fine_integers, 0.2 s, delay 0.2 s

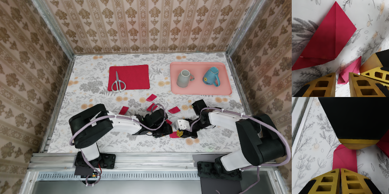R 163 -116 19, -23 65 -73, 97 23 -10, 0. L 170 -61 17, 9 -64 -77, 14 -75 64, 14. Camera -93 20 851, 49 6 -87, 8 -100 -2
16339,-11631,1895,-15526,-18945,-5022,0,17008,-6106,1739,24359,2118,470,1440

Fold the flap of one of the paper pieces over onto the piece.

17319,-10185,4276,-14493,-18944,-6428,0,17087,-5217,4285,24155,2260,698,1486
